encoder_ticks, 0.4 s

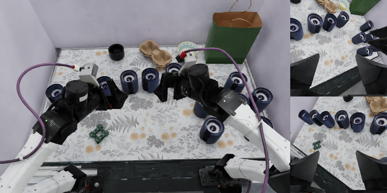R joints 38 64 69 -30 1 22, 271 -79 304, 73 53 -43, 44 -85 -31, 92. L joints -37 55 67 -36 -4 -30, 241 115 320, 78 -49 -39, -32 -85 43, 92. Camera -178 11 952, 54 -1 -84, -6 -100 -3
2481,2782,2836,1706,2063,2293,92,1625,2675,2814,1641,2001,1708,92

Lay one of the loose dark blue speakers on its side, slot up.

2443,2785,2870,1624,2059,2286,39,1692,2694,2813,1619,2072,1769,39
